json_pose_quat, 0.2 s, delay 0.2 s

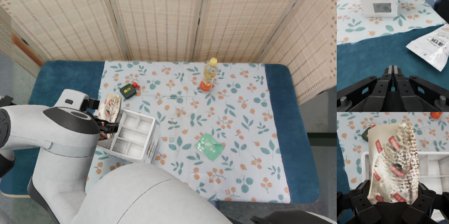R 434 184 277, 36 -23 -90, -38 -92 9, 76. L 509 539 97, -24 -67 -71, -94 34 0, 2. Camera 203 -28 869, 40 -1 -92, -5 -100 -1
{"right": {"position": [0.434, 0.184, 0.277], "rotation": [0.083, 0.959, -0.180, 0.203], "gripper": 0.076}, "left": {"position": [0.509, 0.539, 0.097], "rotation": [0.314, 0.528, -0.758, 0.222], "gripper": 0.002}}

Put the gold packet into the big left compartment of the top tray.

{"right": {"position": [0.427, 0.187, 0.273], "rotation": [0.068, 0.958, -0.184, 0.209], "gripper": 0.036}, "left": {"gripper": 0.000}}
